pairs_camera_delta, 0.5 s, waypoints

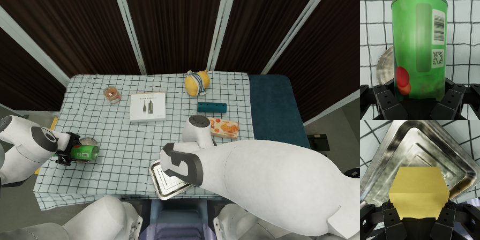R 16 221 755, -14 67 73, 89 40 -20, 57. L -494 156 783, 14 43 89, -8 90 -42, 53. Camera 841, -1 -41 -91

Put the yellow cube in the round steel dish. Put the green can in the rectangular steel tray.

R: position x=+6 y=-46 z=-105 rotation rx=+0.7 ry=+0.3 rz=+0.8 grip=-40 | L: position x=+0 y=-39 z=-92 rotation rx=+1.0 ry=-0.8 rz=+0.4 grip=-40
